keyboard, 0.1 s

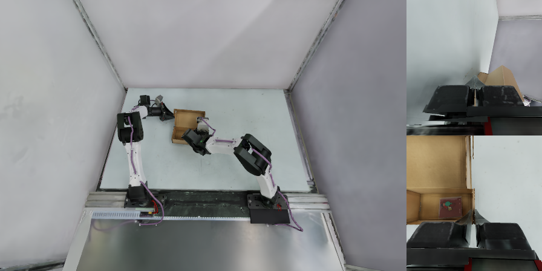R -12 927 523, 11 57 81, 99 -2 -12, 8. L -191 949 691, 87 38 30, 39 -92 5, 0. Camera 985, -1 87 50, 100 1 0

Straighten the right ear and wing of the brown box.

R> x7 L> d7 r1 s6 k1 e1
